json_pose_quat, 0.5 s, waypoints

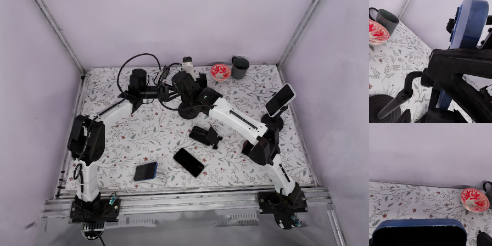R 482 -16 262, 91 -1 -41, 3 -100 9, 94. L 448 31 202, 12 -97 -19, -76 -21 61, 47. Camera -107 32 971, 46 -3 -89, -4 -100 1
{"right": {"position": [0.482, -0.016, 0.262], "rotation": [0.028, 0.837, 0.036, 0.545], "gripper": 0.094}, "left": {"position": [0.448, 0.031, 0.202], "rotation": [0.555, 0.715, -0.293, 0.309], "gripper": 0.047}}

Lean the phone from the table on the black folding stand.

{"right": {"position": [0.449, -0.014, 0.279], "rotation": [0.010, 0.842, 0.054, 0.537]}, "left": {"position": [0.445, 0.056, 0.213], "rotation": [0.553, 0.700, -0.314, 0.326]}}
